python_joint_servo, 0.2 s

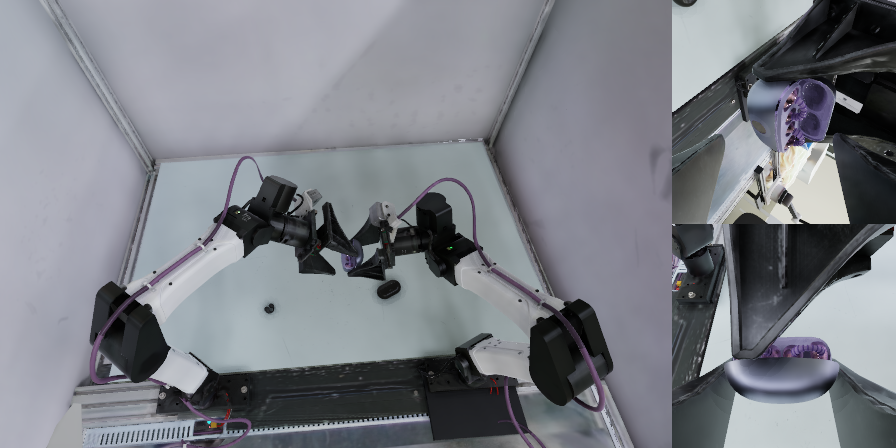R joints 24 68 41 8 -66 -17, 212 -46 228, -2 99 -13, 100 2 -1, 64. L joints -38 87 73 -34 41 -55, 205 -23 240, 0 -83 -56, 2 -56 83, 80. Camera -186 2 956, 56 -3 -83, -7 -100 -2
right.servo_j([0.425, 1.184, 0.710, 0.136, -1.150, -0.295])
right.gripper.move(0.064)
left.servo_j([-0.663, 1.513, 1.266, -0.595, 0.712, -0.968])
left.gripper.move(0.080)

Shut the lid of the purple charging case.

right.gripper.move(0.023)
left.servo_j([-0.692, 1.542, 1.281, -0.512, 0.680, -1.028])
